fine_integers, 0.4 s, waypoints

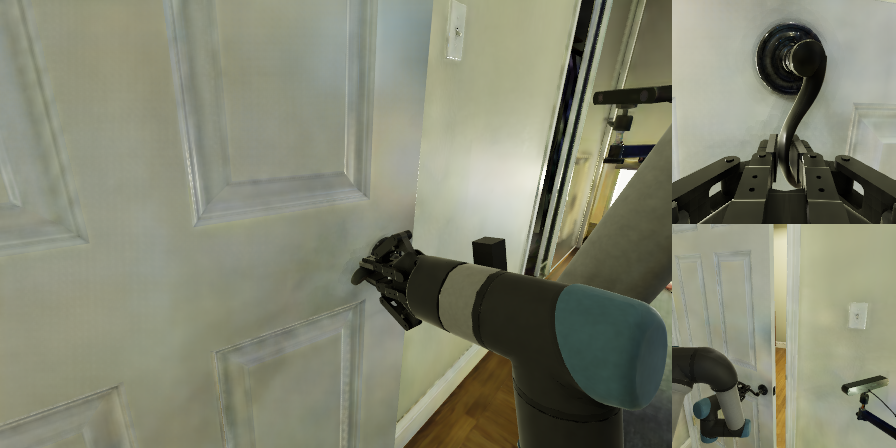R 651 166 143, 93 -29 -21, -21 0 -98, 11. Camera 407 526 357, 62 -71 -32, -75 -66 1
65088,16559,14284,-12367,15771,-13403,1070

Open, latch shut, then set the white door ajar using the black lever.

73229,14307,14071,-13146,14697,-12571,33
